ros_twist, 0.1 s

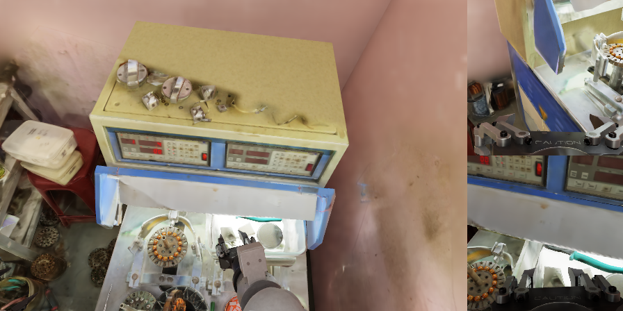R 505 -18 290, 61 31 -73, 45 -89 0, 45. L 300 460 188, 77 -29 -57, -36 -93 -3, 101. Camera 298 -23 979, 54 6 -84, 22 -97 7

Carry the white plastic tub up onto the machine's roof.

right_twist: {linear: {x: 0.146, y: -0.305, z: 0.026}, angular: {x: 0.27, y: -0.43, z: -0.45}}
right_gripper: {position: 0.045}
left_twist: {linear: {x: 0.000, y: 0.000, z: 0.000}, angular: {x: 0.00, y: 0.00, z: 0.00}}
left_gripper: {position: 0.101}
